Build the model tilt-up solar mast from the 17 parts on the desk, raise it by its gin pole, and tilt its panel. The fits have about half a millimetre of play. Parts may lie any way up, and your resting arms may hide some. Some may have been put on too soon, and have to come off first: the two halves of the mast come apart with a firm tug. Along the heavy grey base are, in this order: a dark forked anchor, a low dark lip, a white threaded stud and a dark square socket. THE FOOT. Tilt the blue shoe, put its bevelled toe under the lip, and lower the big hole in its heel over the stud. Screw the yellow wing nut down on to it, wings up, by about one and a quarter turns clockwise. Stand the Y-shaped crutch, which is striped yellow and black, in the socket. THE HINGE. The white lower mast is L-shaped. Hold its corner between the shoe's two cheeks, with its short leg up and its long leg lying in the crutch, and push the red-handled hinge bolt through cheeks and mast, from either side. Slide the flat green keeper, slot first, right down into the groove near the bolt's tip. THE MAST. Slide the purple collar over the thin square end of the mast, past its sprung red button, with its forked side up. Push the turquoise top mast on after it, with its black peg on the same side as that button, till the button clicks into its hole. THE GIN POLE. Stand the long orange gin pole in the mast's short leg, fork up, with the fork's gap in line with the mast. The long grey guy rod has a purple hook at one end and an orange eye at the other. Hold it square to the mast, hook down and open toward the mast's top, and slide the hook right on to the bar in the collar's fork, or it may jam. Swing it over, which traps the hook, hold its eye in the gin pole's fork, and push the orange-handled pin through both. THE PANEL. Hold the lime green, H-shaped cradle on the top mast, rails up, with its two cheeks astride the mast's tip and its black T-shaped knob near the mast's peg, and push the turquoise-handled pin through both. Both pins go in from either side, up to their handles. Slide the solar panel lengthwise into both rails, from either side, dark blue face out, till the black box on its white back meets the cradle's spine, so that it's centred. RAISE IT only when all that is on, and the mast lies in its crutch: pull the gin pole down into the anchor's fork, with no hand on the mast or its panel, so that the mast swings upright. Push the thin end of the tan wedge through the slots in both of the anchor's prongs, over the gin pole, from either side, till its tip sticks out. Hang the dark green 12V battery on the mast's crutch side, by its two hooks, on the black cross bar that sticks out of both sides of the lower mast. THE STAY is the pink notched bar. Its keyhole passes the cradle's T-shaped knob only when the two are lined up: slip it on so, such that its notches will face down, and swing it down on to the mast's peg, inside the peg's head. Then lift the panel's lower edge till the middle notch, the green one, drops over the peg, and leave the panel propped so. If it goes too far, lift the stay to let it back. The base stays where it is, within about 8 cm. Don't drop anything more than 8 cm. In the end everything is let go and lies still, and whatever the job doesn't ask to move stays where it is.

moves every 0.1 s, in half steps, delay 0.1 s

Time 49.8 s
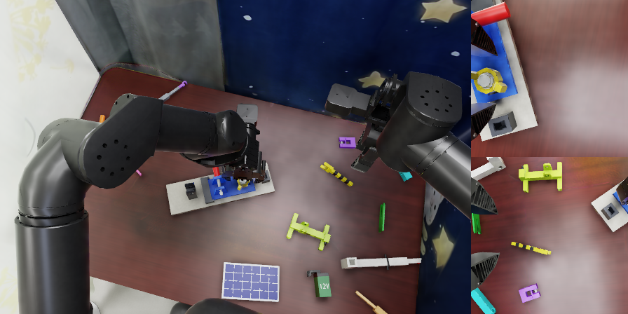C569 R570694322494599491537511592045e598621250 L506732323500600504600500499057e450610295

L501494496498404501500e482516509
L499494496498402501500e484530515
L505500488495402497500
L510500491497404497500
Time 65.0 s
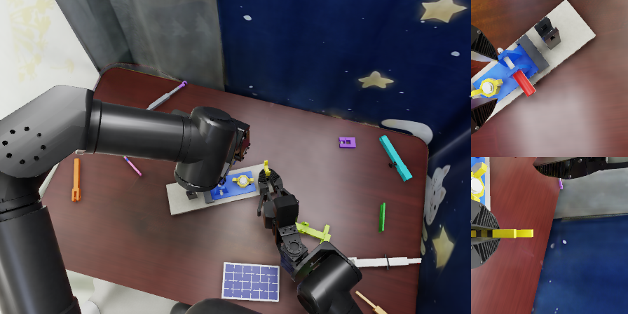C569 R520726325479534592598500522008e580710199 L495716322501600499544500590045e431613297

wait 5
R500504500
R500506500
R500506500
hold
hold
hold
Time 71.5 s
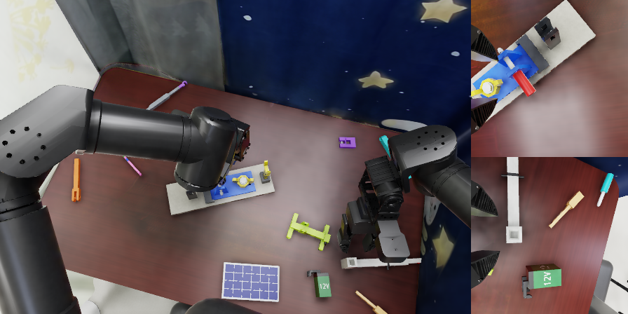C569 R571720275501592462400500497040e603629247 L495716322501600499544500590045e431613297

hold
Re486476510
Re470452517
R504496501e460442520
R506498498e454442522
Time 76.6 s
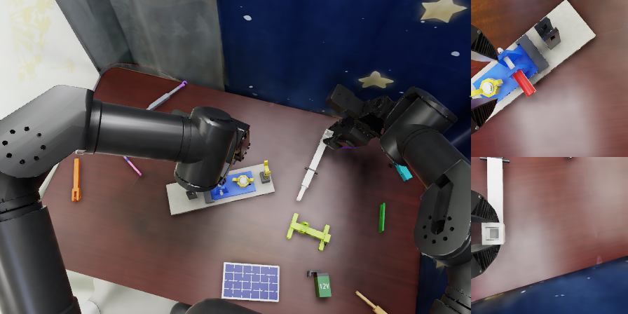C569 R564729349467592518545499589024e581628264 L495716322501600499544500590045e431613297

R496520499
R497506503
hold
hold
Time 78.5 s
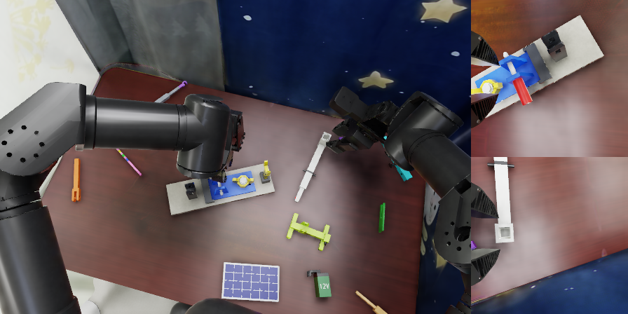C569 R567725347470592524553495584036e586624260 L493715322506599488524510597033e429616298

R462470476507556502500 L484500515474432489500
R457486479505558503500 L482500516474432491500
R458492485503556503500 L480502516474432491500
R465500487505556503500 L478502517477432492500
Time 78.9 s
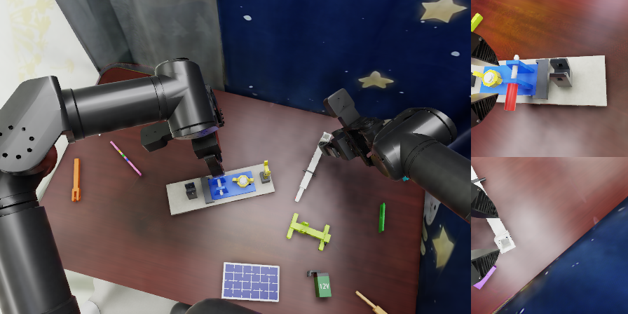C569 R561720344484590540584491554036e590616255 L490715324522595476477529593033e424623299

R468504489507554502500e512520499 L476502517476432495500
R472512481511554501500 L478502517476436497500
R474512481515554502500 L476506517479438498500
R477518471520548503500 L475508515479440498500
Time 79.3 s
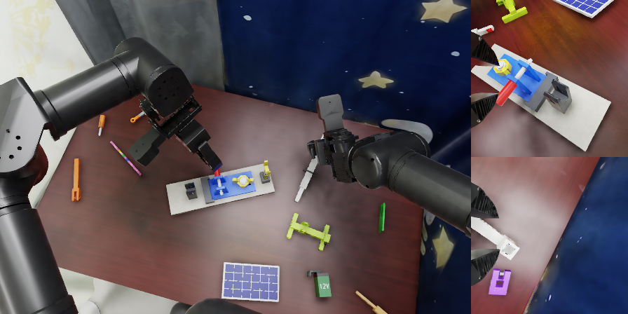C569 R557721342504586550598488513036e592619255 L487714326539589475439545566033e417629298

R482520468524544503500 L475512515477442498500
R483526461524540505500 L479514512475442501500
R483528461526536505500 L479514512475438501500
R483530461528532504500 L482514509475440499500
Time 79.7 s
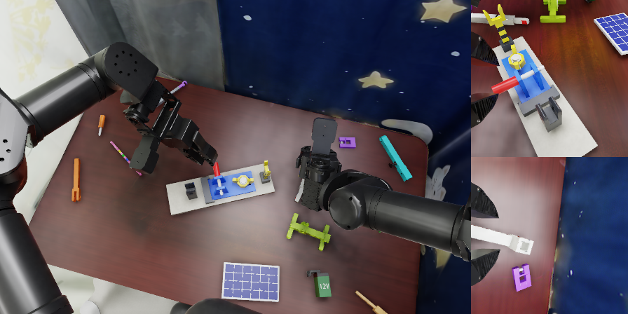C569 R555723338522575563597491477036e595629255 L484716329551584480420554524033e408632296

R482534459528532504500 L487516504475444499500
R486534465522524504500 L494514500481462499500
R486530473513516502500 L495510497487476498500
R496514487506510500500 L498504499493488498500
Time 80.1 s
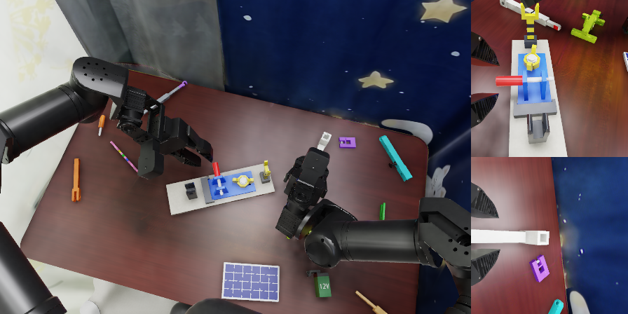C569 R552728331534562571590500456036e591642259 L483718331558580486419557487033e400633291

R497506497 L495504497
hold
hold
hold
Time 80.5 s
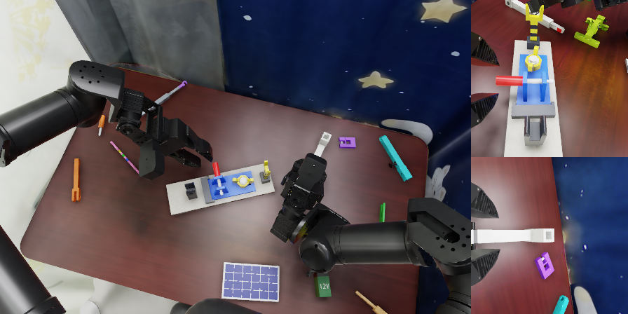C569 R552729330536561571589500454036e589646260 L482718331559580486419557483033e399633291

R510512512 L512516497497500511500
R520522525502500499500 L523532493494500523500
R526530532 L530542489495500518500
R524532533 L528548488497500511500
R517524524 L518542489496500507500
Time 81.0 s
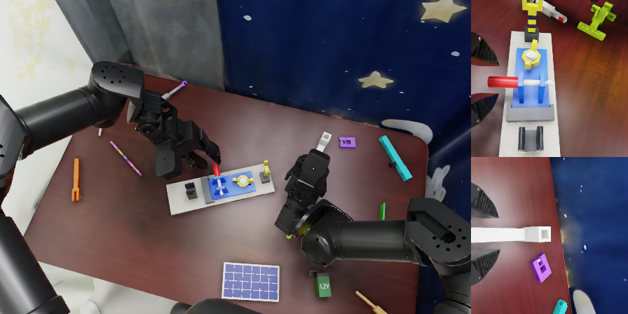C569 R555734336536560571589501454036e589648260 L487724330550585485414547481033e405632294

R511516518 L514526490
R505508509500500500463 L504514499500500500468
R501502502500500500463 L502506499500500500468
R498500501500500500474 L500502500500500500477
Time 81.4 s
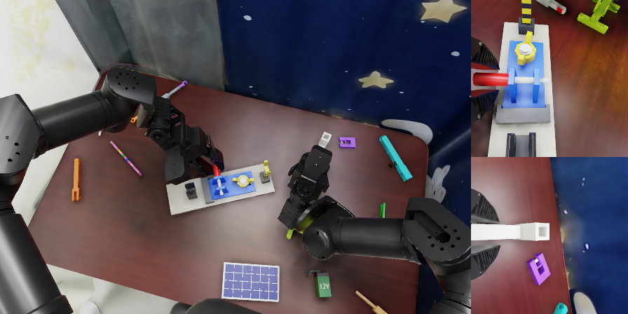C569 R558737339537560571589500454022e589650260 L489729328548586483413545481020e408634296

R498500501500500500483 L500502500500500500486
R498500501500500500483 L500502500500500500486
R500500500500500500483 L500500500500500500486
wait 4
R495484504498494501490 L498500509
R490466507496488501490 L496500516
R470446517488464503490 L496502522
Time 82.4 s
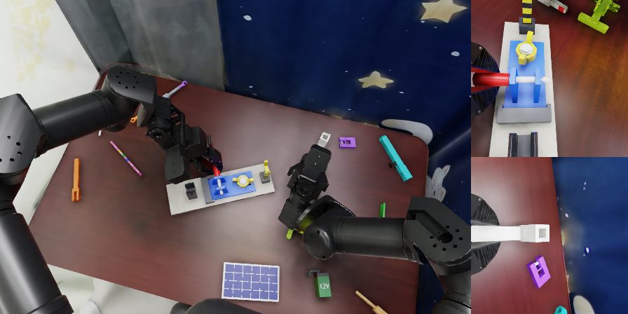C569 R556736339534561571590500457018e590647260 L489729329548586483413545481016e408634296

R448436523483444505490 L495502524
R437414514482436503490 L492500531
R425404501480432502490 L491500540
R420398482479432500490 L491500534
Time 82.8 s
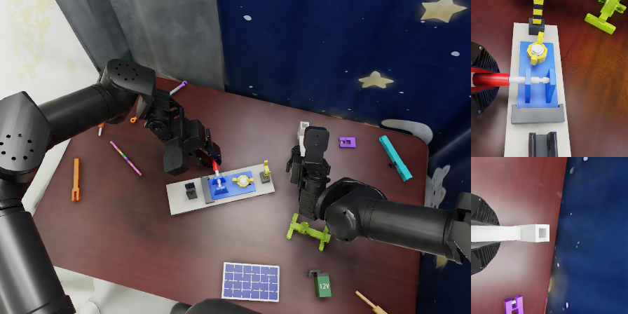C569 R543724340501573569600500499018e595629255 L488729334548586483413545481016e412636298

R419394471482434497490 L493502527
R423408464484432496490 L494502529
R426422461484430496490 L494500531
R440446465486434494490 L493500527502498493490
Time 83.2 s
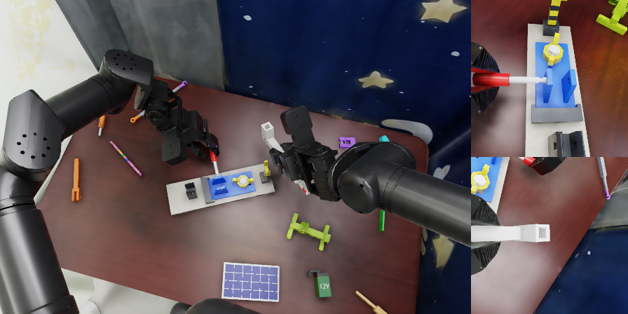C569 R525706331470583548587503549018e591610251 L487729340548586483413545481016e415638299

R447460474488436495490 L497498524504498486490
R454480478486436496490 L495500512504500491490
R460492484487436498490 L499500504
R461510488487434499490
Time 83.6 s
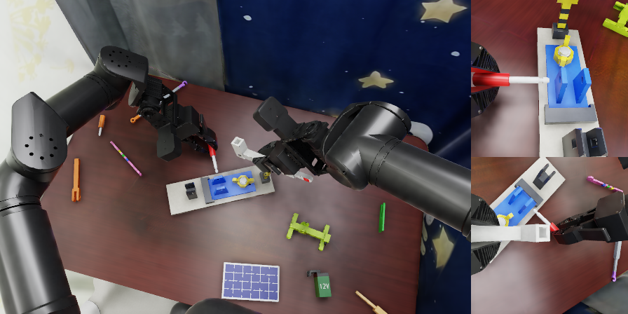C569 R514700324455587518552509585018e582605254 L486729344553584485415550482016e416641300

R462524490486434502490
R466542489487438504490
R469552494490442507490
R478548496492458509490e481582537
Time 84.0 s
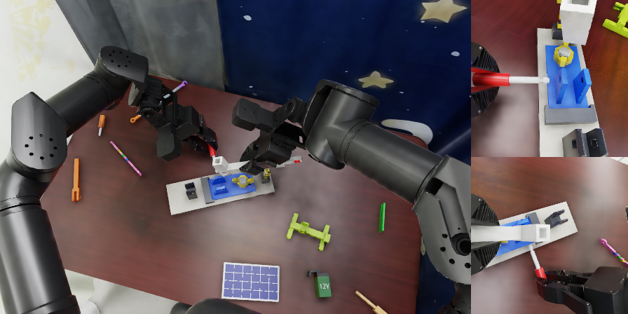C569 R505705321452586486504519598018e573613262 L486729344553583485416551482016e416641300

R483540499496474507490e495572524
R485516500498490507490
R494504502
R499496502
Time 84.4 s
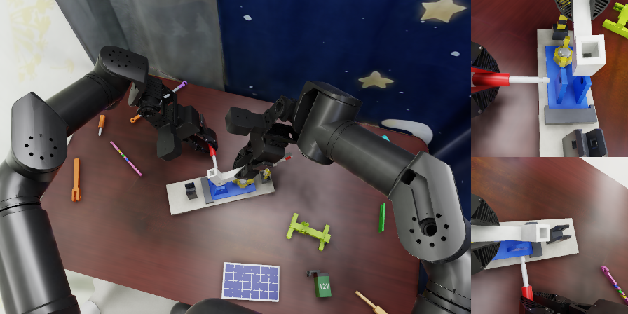C569 R502712320452584475487522597018e570625267 L486729344553583485416551482016e416641300

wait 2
R500506500
R499514498
R499512498
R499508498
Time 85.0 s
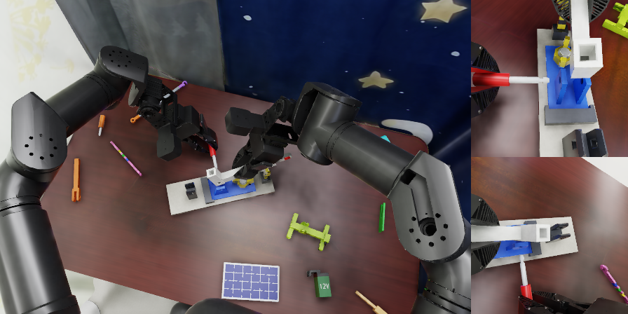C569 R502713320451584475488521597018e571625267 L486729344553583485416551482016e416641300

R500508500e511520501
R502508499e515524500
R498506499
R499506498
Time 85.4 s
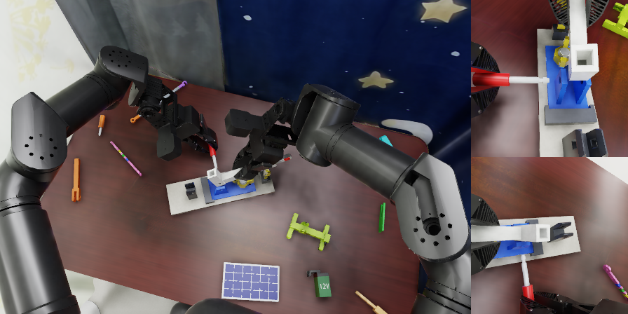C569 R502715320451584475487521597018e572628268 L486729344553583485416551482016e416641300

R501504502
R500502508
R499502504507498502490e516514497
R501504502516494504490e533512491
